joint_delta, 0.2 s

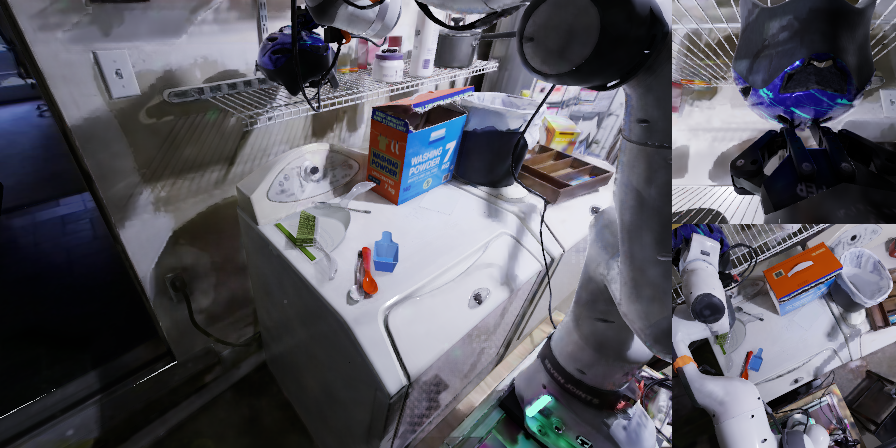R joints 36 17 -38 -89 26 163 -17, 827 32 481, 88 4 -48, -5 100 0, 29. Camera -3 529 558, 65 -49 -58, -59 -81 1

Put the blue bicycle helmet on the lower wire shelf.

R475540514556517467496471
